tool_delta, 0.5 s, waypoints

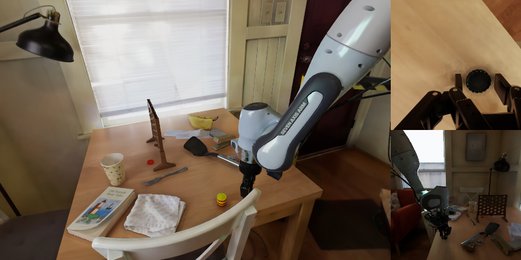R 159 569 554, 1 100 1, -44 1 -90, 46. Camera 584, -3 47 88, 100 6 0

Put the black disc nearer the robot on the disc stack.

R501501498500500500457
